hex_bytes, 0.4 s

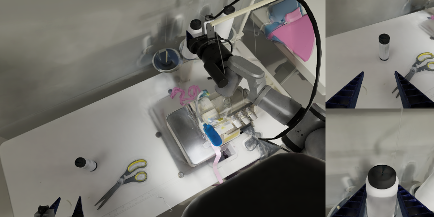R 123 669 616, -34 21 91, 94 0 35, 55. L -305 774 6, -5 54 84, 100 0 5, 65. Camera 924, 0 92 39, 100 0 0

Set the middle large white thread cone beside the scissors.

B467FE7478007F3807DC97FF8007FF8008008005D7
